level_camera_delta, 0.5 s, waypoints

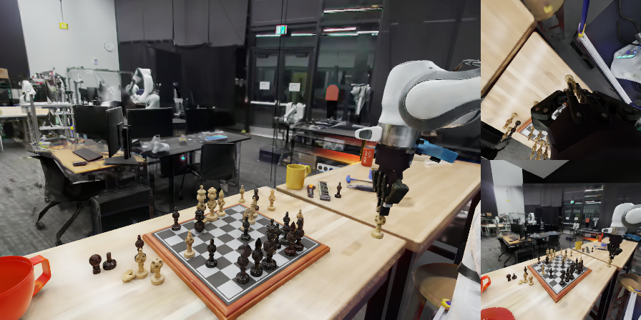R 367 262 599, 1 100 2, -6 2 -100, 11. Camera 418, 1 25 97, 100 -5 0

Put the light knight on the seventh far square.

R330467599497459501489
